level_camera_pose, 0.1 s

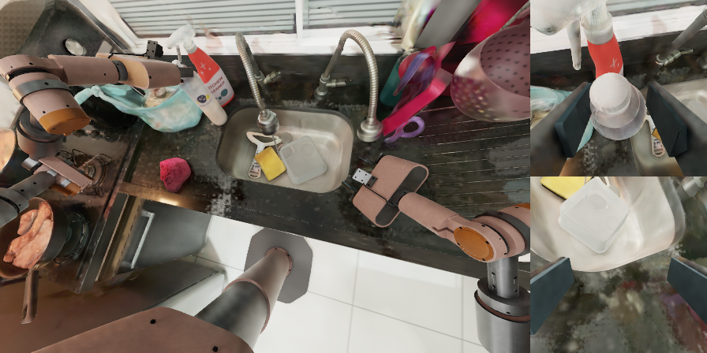R 147 546 145, -29 77 57, 54 -37 76, 78. L -300 355 399, 27 72 64, 92 0 -39, 44. Camera 752, -20 95 25, 98 20 0
R537637286471577557554463576078 L425589350527572564592500461044

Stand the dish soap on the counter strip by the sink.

R537637286471577557553463576078 L425585350527571565592500461022
